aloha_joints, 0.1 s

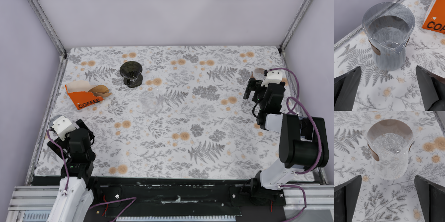R joints -9 94 34 40 0 -1, 430 -369 91, 93 -14 -33, -15 -99 0, 87. L joints -1 28 9 -7 -43 -18, 209 406 100, 67 67 -32, 70 -71 -1, 86. Camera -160 11 953, 49 2 -87, 0 -100 -2
[-0.023, 0.488, 0.155, -0.119, -0.755, -0.309, 0.99, -0.165, 1.633, 0.600, 0.705, 0.006, -0.010, 1.00]

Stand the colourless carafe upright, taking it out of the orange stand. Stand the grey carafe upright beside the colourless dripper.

[0.003, 0.521, 0.127, -0.027, -0.730, -0.284, 0.99, -0.165, 1.633, 0.600, 0.705, 0.006, -0.010, 1.00]
